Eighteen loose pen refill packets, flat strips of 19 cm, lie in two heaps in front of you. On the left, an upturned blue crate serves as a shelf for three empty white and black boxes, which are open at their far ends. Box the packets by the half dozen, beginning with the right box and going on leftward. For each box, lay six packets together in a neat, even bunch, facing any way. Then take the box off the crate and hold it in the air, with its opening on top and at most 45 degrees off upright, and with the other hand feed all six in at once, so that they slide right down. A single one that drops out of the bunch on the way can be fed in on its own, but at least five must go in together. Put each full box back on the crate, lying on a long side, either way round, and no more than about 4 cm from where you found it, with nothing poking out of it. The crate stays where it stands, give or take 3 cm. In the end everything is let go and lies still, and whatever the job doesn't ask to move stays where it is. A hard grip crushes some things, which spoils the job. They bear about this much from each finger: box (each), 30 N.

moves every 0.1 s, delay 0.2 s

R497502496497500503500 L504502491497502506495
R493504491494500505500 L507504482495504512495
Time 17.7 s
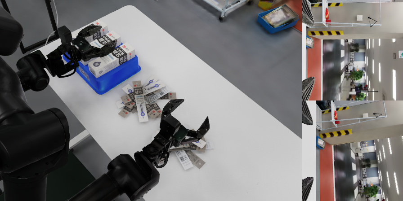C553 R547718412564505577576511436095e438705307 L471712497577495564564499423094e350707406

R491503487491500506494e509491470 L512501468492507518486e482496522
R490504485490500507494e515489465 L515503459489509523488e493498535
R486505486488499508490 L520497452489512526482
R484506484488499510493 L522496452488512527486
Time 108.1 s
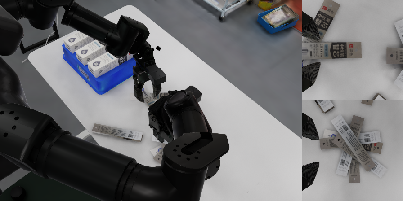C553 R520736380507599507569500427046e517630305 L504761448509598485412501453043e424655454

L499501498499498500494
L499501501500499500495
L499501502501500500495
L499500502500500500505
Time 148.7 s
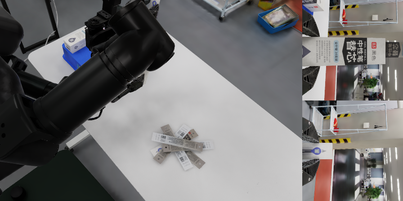C553 R507665471565513575576502435033e503608369 L496726457571510570570498429055e370703439

R493540490e510540502
R494534491e513540496
R498526492
R496520495
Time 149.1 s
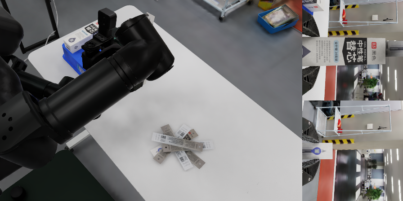C553 R504680467565514575576501435033e504620373 L496726457571510570570498429055e370703439

R498510498500500500515e506518494
R500504499499500500515e509515489
R502501499500501501512
R500500499500500501505
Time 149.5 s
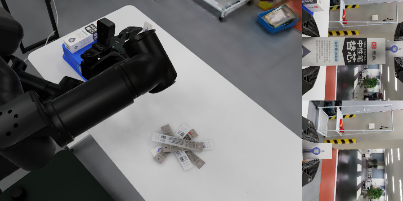C553 R503685466565515575576500435043e506627371 L496726457571510570570499429055e370703439

hold
hold
hold
hold
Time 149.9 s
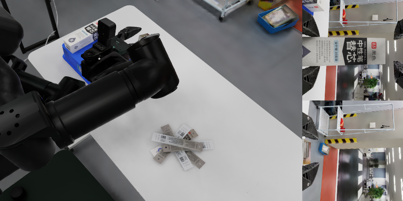C553 R503685466565515575576501435047e508628369 L496726457571510570570499429055e370703439

R507491495
R514483489
R528482475497501502500 L493499508498500501500
R537487465494501505500e525479441 L485499516497500503500
R538502455489502510500e524481431 L475494527493500509500
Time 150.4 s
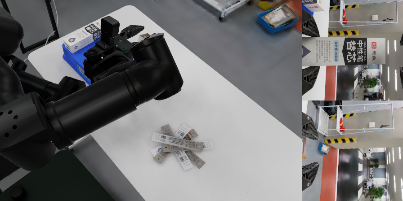C553 R508681461564518575576501435047e511624360 L496725458571511569570497429055e368702441

R532515452486504515500 L470488530488501514500
R518524456484506517500 L472472531485501516500
R509530461483508518500 L476466528484501518500
R501531467482508519500 L475466529485501517500e496474531
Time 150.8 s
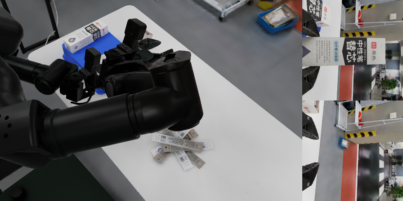C553 R521688442562545564571502430047e518616340 L484725468567538564570499428055e361695452

R501531468483508519500 L470471532485501517500e496473529
R502530470485510518500e503507485 L457486536484500518500
R504534468485513518500e504513489 L451493540485500518500
R501537470490518518500 L445502542485499519500
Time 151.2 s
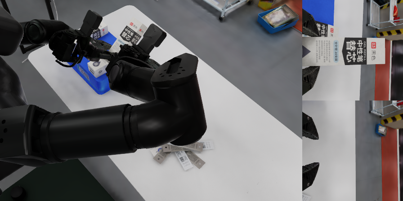C553 R521703427552576540561501421047e518614332 L472717476554570547567498426055e357683465

R501537472493522516500 L445503540485499519500
R498539472495525514500 L450510537486500518500e490460521
R498537475497526512500 L456517534487500517500e497466517
R495537475497525512500 L471530521491500512500
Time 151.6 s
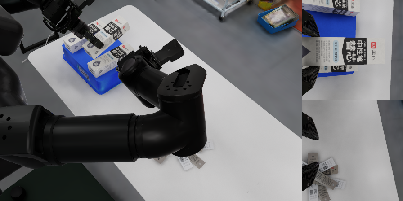C553 R522718415540590517533503406047e519622330 L451720489533591527566499425055e353670473

R496536475497524511500e502533497 L487537511496499507500
R497532478498522510500e501533494 L495538500497500505500
R496531480498520510500 L497534496496500504500
R497524485498516507500 L497525498497500503500e504500500
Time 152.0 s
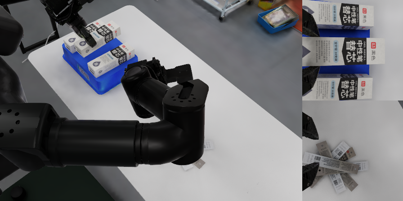C553 R520732405529596502499502400047e520631330 L444732495521596520566501425055e354666476

R498519487499513506500 L497519498e502498501
R498511493500507503500e499520492 L497508501500500501516
R501504497e499517492 L496503501500500501516
R498503500 L496501501500500501513
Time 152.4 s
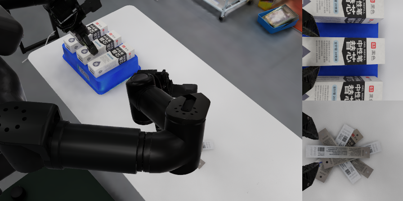C553 R520739400522598496481500402047e520638329 L444739494520597517566500425056e356667476

L497501501500500501505
L497502501
L497502500
L498501500
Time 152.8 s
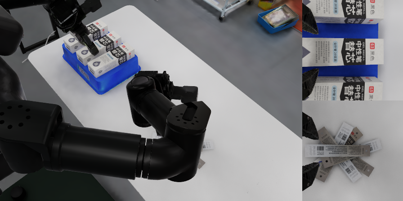C553 R519739400521598496480500402047e520641327 L444739494519597517566500425070e356667476

L498501500
hold
hold
hold
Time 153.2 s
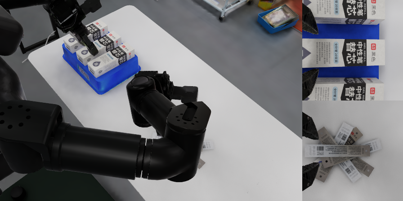C553 R520739400521598496480500402047e520642327 L444739494519597517566500425070e355667476

hold
R502509500500500503500 L499492499
R504517499501501505500 L498483498
R507525497502502505500 L499473499
R508530497502501506500e496523489 L499468500
R506528496500501505500e495525491 L500469501
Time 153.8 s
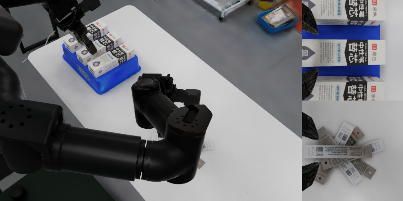C553 R521745400516599498480501402047e519644326 L442734493518597516566500425070e354665477

R505525496500502503500 L500473501e495481507
R502518499 L501484501e496483506
R502514499 L500494503
R501508499e497511497
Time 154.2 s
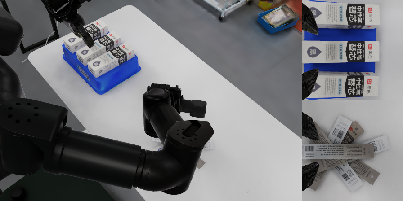C553 R523755399511599499480501402047e518651324 L442724493519597517566500425070e353660479

R500505498e497511495
R498503499500501501481 L501499501
R500501499500501501481 L501499501e499490503
R500499500500500500485 Le499490503
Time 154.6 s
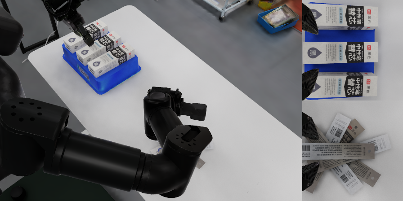C553 R523757399511599499480501402044e517654324 L442724493518597517566500425070e353658479

R500499500500500500494 L500498502
R500500500500500500495
R500500499500500500495 L501500498
R500500499500500500495
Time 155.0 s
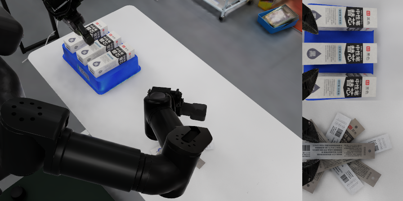C553 R523757399511599499479501402034e517654323 L442724493519597517566501425070e352656480

R500500500500500500505
hold
hold
hold
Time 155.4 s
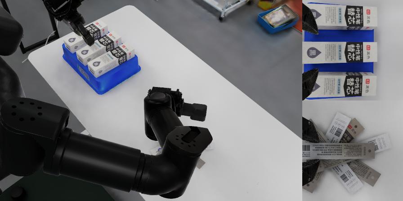C553 R523757399511599499479501402034e517654323 L442724493519597517566501425070e352656480

hold
R500488500
R499477500
R481475506500500499500
R462479511500500498500
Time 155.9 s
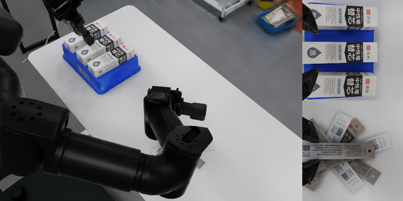C553 R523753399511599498479500402034e517654324 L442724493519597517566500425070e352656480

R443491514500499498500e496515522
R439500513e493519531
R432506512499499500500
R435505511499499498500
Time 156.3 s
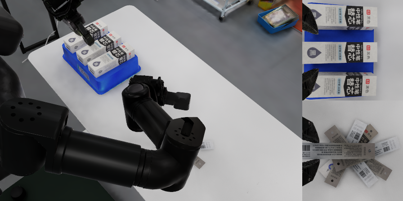C553 R505748404514599498478501403034e516656331 L442724493519597517566500425070e352656480

R435505511499499498500
R438506509498499499500
R446509509498498499500e477506553
R454512508e475504548
